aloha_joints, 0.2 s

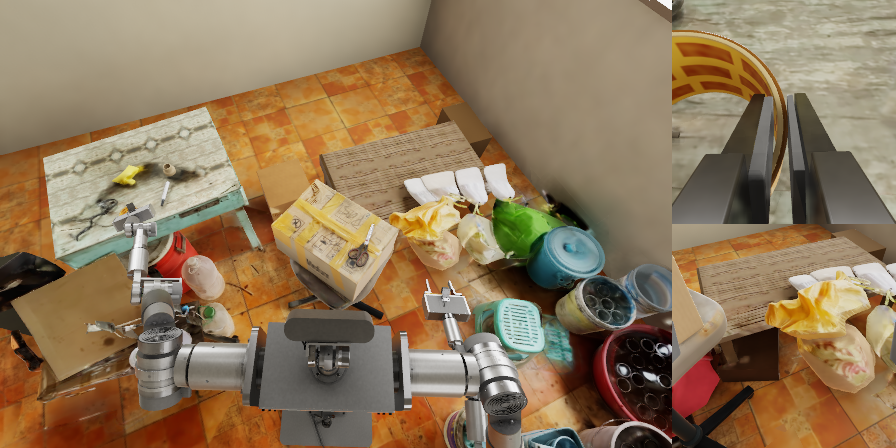R joints 60 -74 -77 -118 28 25 -6, 361 -414 152, 92 0 -40, -1 -100 -4, 80. L joints -125 -62 96 -33 -10 23 -23, 688 881 72, 66 39 -64, 51 -86 0, 5. Camera -92 -6 1440, 48 0 -88, 3 -100 2
[-2.177, -1.076, 1.680, -0.572, -0.173, 0.395, -0.403, 0.06, 1.048, -1.291, -1.344, -2.067, 0.489, 0.436, -0.107, 1.00]

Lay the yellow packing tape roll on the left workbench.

[-2.186, -1.077, 1.689, -0.550, -0.188, 0.381, -0.391, 0.00, 1.047, -1.295, -1.346, -2.064, 0.485, 0.432, -0.109, 1.00]
